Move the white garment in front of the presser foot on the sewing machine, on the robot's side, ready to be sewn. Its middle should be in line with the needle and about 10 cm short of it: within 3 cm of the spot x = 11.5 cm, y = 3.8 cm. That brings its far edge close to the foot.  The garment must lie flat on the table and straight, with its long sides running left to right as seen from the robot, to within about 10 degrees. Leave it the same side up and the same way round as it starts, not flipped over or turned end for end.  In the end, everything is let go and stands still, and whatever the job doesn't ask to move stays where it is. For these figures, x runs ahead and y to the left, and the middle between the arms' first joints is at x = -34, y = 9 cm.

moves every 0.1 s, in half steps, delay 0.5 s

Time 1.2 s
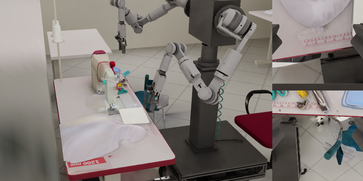C524 R475700868500600498472502596075e504665912 L515725693468595499493499600075e584681644

L500520531
L502508515
L506502508
L507500506
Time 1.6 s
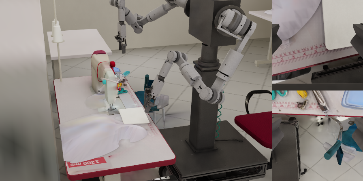C524 R475700868500600498472502596075e504665912 L511737709459591500500500600075e587685653

L507502506
L505502505
L507500506
L503500503
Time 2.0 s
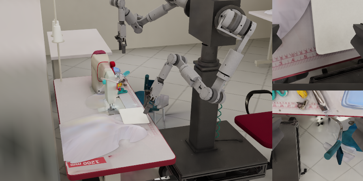C524 R475700868500600498472502596075e504665912 L510739712458591500500500600075e588686655

hold
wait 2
L494508517
L488516532
L475532556501502502500
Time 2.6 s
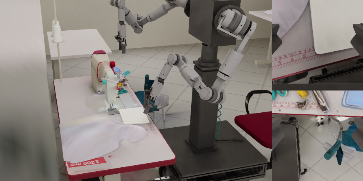C524 R475700868500600498472502596075e504665912 L510739713458591500501500600075e587686656

L466546574
L469556572
L471562563
L482550537
L494534517
L498524506e491496496
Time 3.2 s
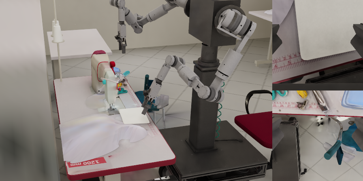C524 R475700868500600498472502596075e504665912 L505748725458591501502500600075e585686664

L500520500e488494491
L497514497
L500512500
L500506500
